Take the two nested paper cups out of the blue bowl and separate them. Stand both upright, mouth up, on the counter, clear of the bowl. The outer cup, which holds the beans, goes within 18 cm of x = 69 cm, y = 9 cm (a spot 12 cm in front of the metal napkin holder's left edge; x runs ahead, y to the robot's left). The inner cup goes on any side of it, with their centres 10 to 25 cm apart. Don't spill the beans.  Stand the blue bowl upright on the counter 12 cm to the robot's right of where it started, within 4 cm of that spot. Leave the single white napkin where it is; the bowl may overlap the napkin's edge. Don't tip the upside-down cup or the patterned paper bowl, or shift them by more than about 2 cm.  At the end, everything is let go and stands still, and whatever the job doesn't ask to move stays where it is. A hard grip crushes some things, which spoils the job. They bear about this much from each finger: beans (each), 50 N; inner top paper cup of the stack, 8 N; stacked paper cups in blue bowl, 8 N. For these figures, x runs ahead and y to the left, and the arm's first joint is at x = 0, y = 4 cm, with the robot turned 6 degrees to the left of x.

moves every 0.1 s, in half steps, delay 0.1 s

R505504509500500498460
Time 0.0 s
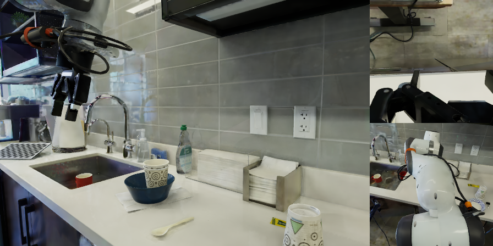C506 R430511387476596488428491569083e397442286

R510506515500500498460
R527516540503502494460
R542524564503502492469
R564536595506504489478
R580542617504506484487
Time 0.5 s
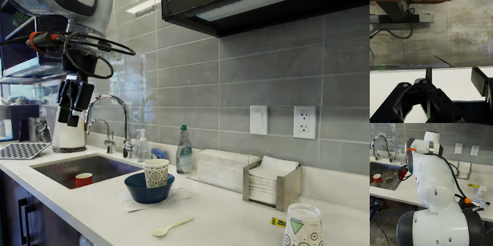C506 R434515394479597491428491569042e401441293

R592548633504508482500
R597550640504508482500
R598550644504508482500
R600548646504508482500
R598546646504508482500
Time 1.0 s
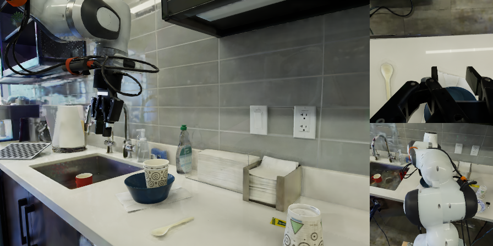C506 R450525417489599495430496571039e412442310

R598546648506508483500
R598546648506508483500
R596544646506508483500
R588540632506506487500
R577534621503506490500
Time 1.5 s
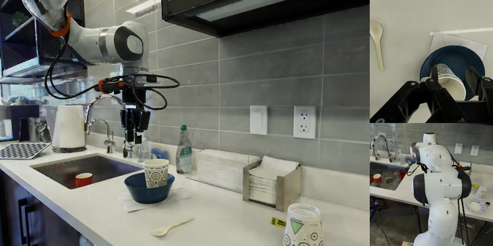C506 R465534440498600499432499573039e424448328

R558524594503504494500
R543514574
R528502548
R516494528
R510490515
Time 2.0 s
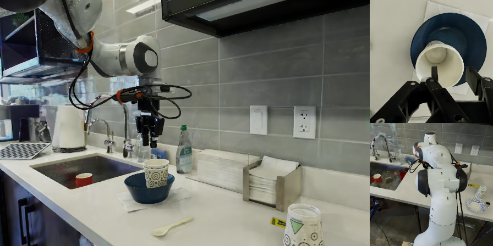C506 R471538450498600500432498574039e430453337

R507490507
R505490505
R506492503
R504494501
hold
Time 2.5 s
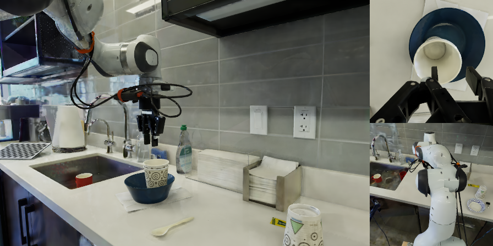C506 R472537451500600500433500574039e430454338

hold
hold
hold
hold
hold
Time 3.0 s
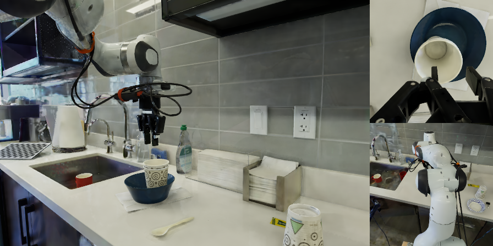C506 R472537451500600500433500574039e431455339

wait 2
R502508498
R506516497
R513540496
R521562495
R521584495
R521598497
R514592498504498499510
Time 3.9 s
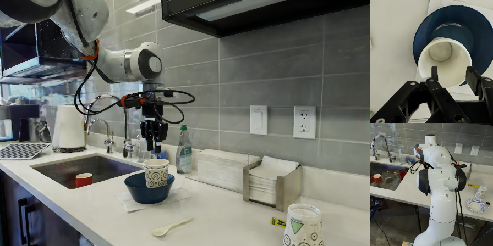C506 R475546450499600498434501575039e432456341

R508580497504496499510
R504558499506496499507
R502540498506496499500
R502528498506496499500
R502524496506498499500
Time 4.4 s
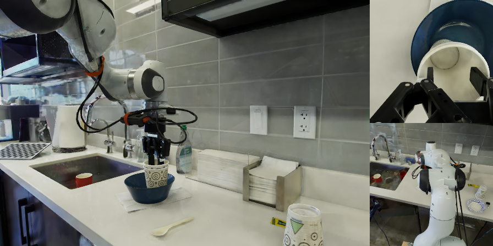C506 R476558450499600497434502575049e434459343

R501524496506498499500
R499526494506498499500
R497526494506498499500
R497526492506498499500
R497522492506498499500
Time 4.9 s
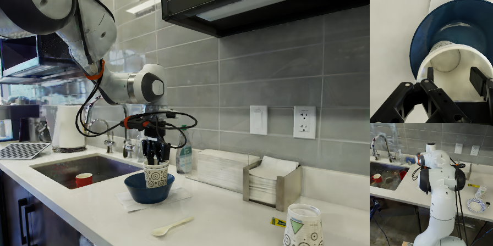C506 R475560450499600498434501575049e434459344

R497520492
R495518491
R495516491
R499496494
R502476496
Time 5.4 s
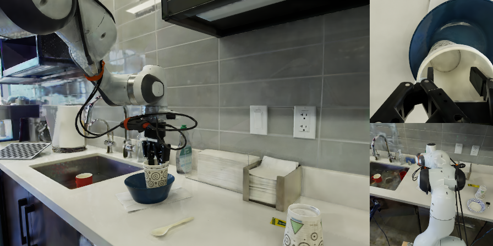C506 R476561450499600498434501575049e434459343

R502448496
R502424496
R501394494
R499374492
R497368492
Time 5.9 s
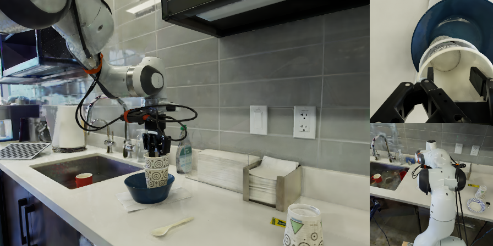C506 R477547450501600500434501576049e432457341

R493370493
R491398495499496504500
R488424496499496506500
R488458498499496506500
R488480500499496506500
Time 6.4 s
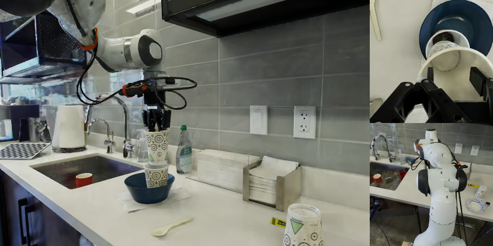C506 R477531449502600499435502576049e431454339

R488492500501496506500
R488494500501494506500
R488494500501496506500
R488494500501496506500
R488494500501496506500
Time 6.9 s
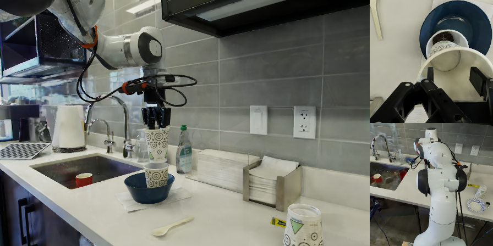C506 R477531449502600499434502575049e431454339

R492494499
R496496499
hold
hold
hold
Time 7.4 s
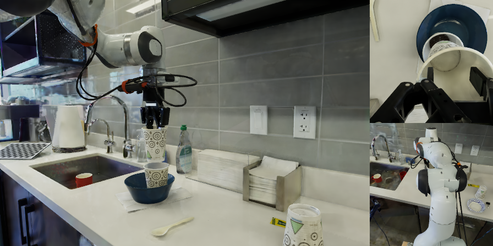C506 R476530450500600500433500574049e431454338

hold
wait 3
R513500492
R524500485
R550500470
R568500458
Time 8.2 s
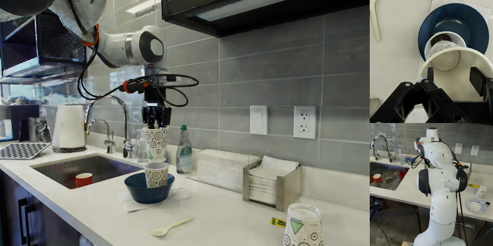C506 R478530448500600500433500574049e432454338

R572502455
R575502451
R575502449
R575502447
R577502448
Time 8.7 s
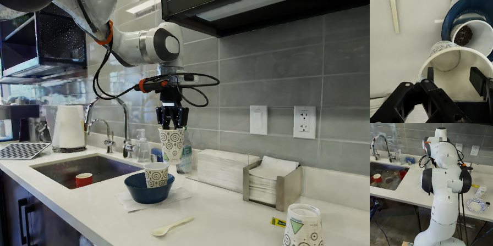C506 R493531440499600500433500574049e435454336

R580502446
R577502448
R579502450
R581500450
R581500454
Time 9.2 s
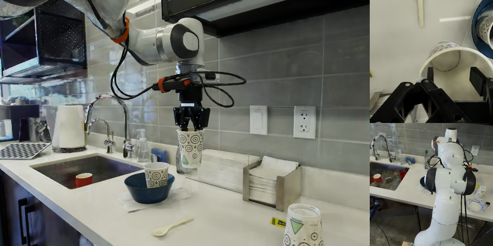C506 R509531430499600500433500574049e439455333

R582502456
R584504458
R586506461
R589508463
R591510463
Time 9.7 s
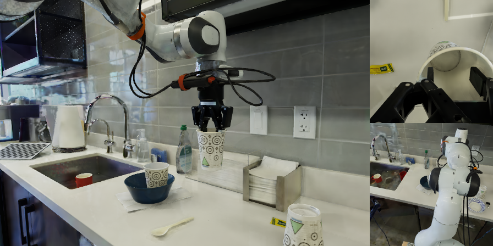C506 R523530420500600500433500574049e443456331

R591510465
R589520467
R589532467
R576536476
R558560485
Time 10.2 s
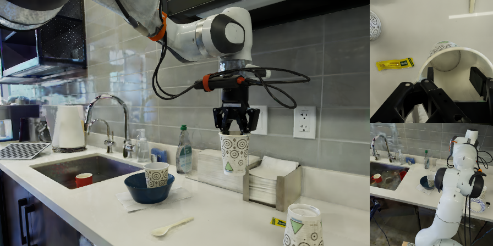C506 R538533411499600500433499574049e449459331

R543578495
R532586504
R525596509
R519600509
R513594506
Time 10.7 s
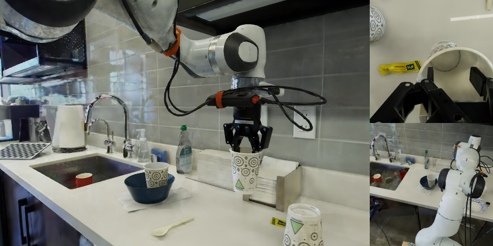C506 R543546410497600499433499574049e453463333

R510578503
R510564503
R510554503503500494500
R510546501503500494500
R510542501501500494500
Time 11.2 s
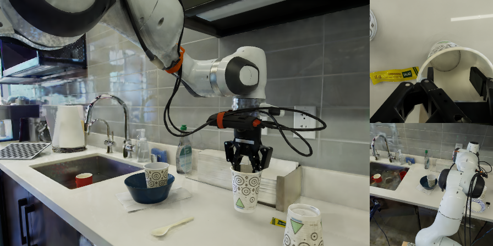C506 R543558410497600499433499574049e455465334

R510538501501500494500
R510530503503500494500
R510530503503500494500
R510530503503500494500
R510528503501500494500
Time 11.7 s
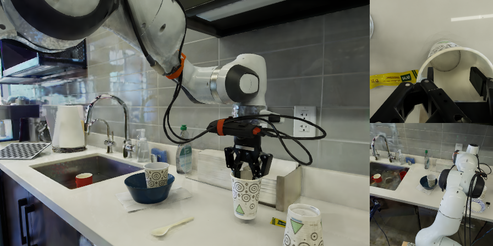C506 R543561410497600499433499574049e456466335

R510528503501500494500
R510528503503500494500
R510524503503500494500
R510520501503500494500
R510516501501500494491
